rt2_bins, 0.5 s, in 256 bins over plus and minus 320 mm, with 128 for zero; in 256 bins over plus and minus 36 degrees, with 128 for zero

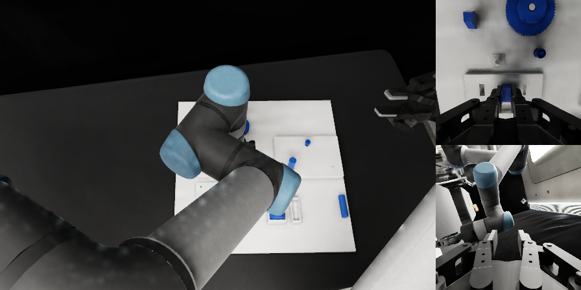R 479 -372 262, 0 97 26, 26 -25 93, 30. L 531 -83 38, 0 0 -100, -19 -98 0, 11. Camera 116 16 900, 47 -9 -88, -20 -98 0

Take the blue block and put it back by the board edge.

0 128 128 128 128 128 128 165 128 128 135 128 128 128 254
